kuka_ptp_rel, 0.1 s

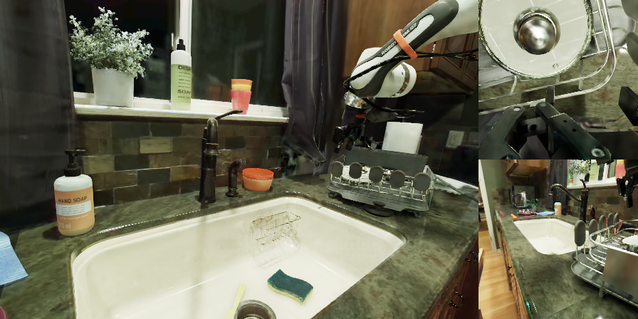R joints -19 10 3 -116 -5 144 -15, 633 -197 171, 26 -14 -96, 0 99 -14, 70. Camera 129 602 280, 82 -55 -19, -54 -84 7

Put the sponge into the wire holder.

PTP_REL {A1 -0.67, A2 1.25, A3 1.11, A4 2.54, A5 1.38, A6 -2.91, A7 -6.63}
GRIP(70.2)
